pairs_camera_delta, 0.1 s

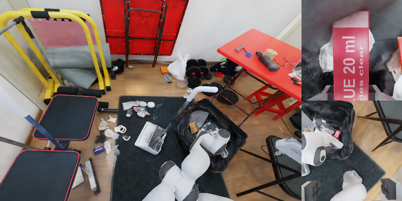R 628 275 540, -13 58 80, 76 58 -30, 78. L 562 394 1023, 24 61 76, -23 -72 65, 29. Camera 1203, 13 -58 -80

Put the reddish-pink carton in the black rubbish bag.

R: rotation rx=+0.0 ry=+0.0 rz=+0.1 | L: position x=+6 y=+2 z=+9 rotation rx=+2.1 ry=-1.4 rz=-1.0 grip=+2
